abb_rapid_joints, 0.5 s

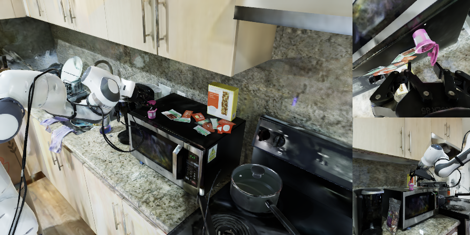R joints -19 -8 6 -122 -52 160 88, 660 -162 376, 68 -45 -58, 70 63 33, 55. Camera -332 -715 925, 80 35 -48, 40 -92 0
MoveAbsJ [-19.2,-7.8,5.7,-121.8,-52.1,160.3,88.1], vmax, fine, tool0;
g_MoveTo 55.1;

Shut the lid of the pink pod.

MoveAbsJ [-17.7,-5.3,8.6,-117.4,-56.2,143.6,78.4], vmax, fine, tool0;
g_MoveTo 76.2;
